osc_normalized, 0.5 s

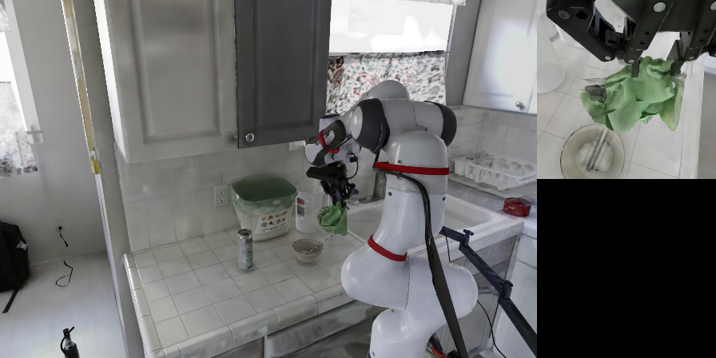R 547 -309 456, 1 -20 -98, -96 -29 5, 36. Camera -382 548 995, 81 -48 -34, -51 -86 0

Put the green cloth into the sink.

[0.045, -0.393, -0.039, -0.145, -0.049, -0.113, 1.00]
